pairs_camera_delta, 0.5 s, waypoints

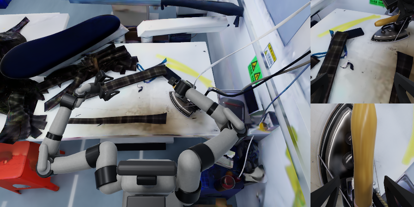R 180 -57 1104, 16 13 98, 60 -80 1, 61. L -216 -96 996, 81 -18 56, 44 81 -38, 89. Camera 1057, 0 -49 -87

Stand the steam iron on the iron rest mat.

R: position x=+13 y=+11 z=+17 rotation rx=+0.0 ry=-0.4 rz=+0.4 grip=-1 | L: position x=+0 y=+0 z=+0
